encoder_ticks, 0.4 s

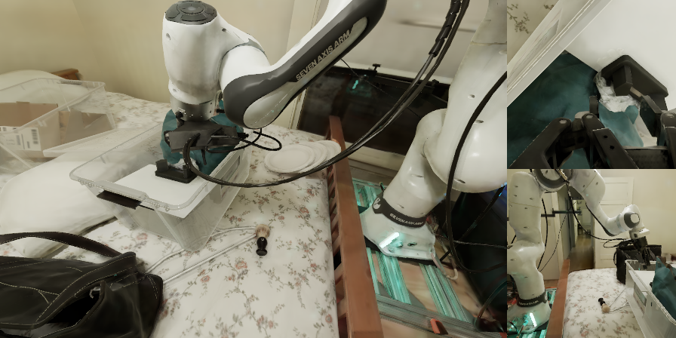R joints -7 11 19 -120 -32 138 86, 613 77 281, 25 -26 -93, 78 63 4, 45. Camera 352 469 608, 16 -75 -64, -96 -27 8
1969,2170,2269,679,1684,3617,3028,45

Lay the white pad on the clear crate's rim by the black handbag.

1983,2229,2260,727,1643,3621,3078,45
